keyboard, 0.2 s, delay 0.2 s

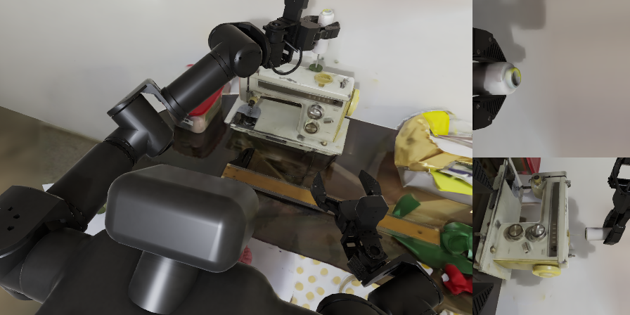R 270 639 486, -5 8 100, 100 0 5, 108. L 252 411 815, 64 21 74, 76 0 -66, 41. Camera 822, 0 77 64, 100 0 0

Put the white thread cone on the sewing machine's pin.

L> a1 f20 x41
